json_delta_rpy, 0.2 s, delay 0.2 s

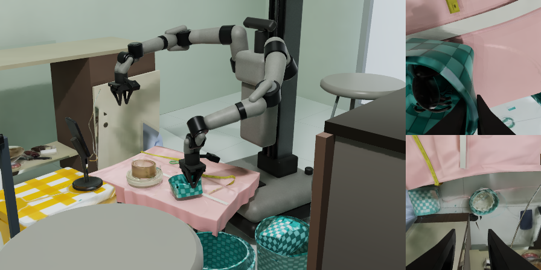R 514 -287 279, 0 0 -100, 98 18 0, 32. L 463 200 67, -1 2 -100, 8 100 1, 10. Camera 1285 1516 832, -52 -78 -34, -83 55 0

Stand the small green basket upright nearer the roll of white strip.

{"right": {"grip": 0.37}, "left": {"position": {"x": 0.4, "y": -0.3, "z": -5.4}, "rotation": {"roll": -0.1, "pitch": 0.0, "yaw": 0.1}, "grip": 0.03}}
